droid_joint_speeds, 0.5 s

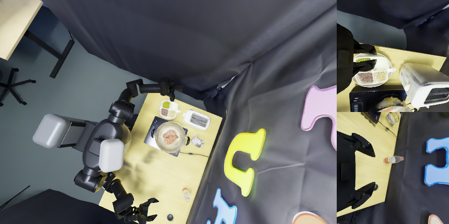R joints -4 -8 -18 -133 37 71 67, 483 -354 235, 78 18 -60, 24 -97 3, 92. L joints 19 34 38 -107 -8 82 -71, 259 528 71, 36 -27 -89, 9 -94 32, 16. Camera 337 202 1446, -6 14 -99, 93 38 0

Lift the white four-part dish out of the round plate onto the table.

[0.00, 0.00, 0.00, 0.00, 0.00, 0.00, 0.00, 0.00, -0.01, -0.10, 0.02, -0.03, -0.02, -0.02, 0.06, 0.83]
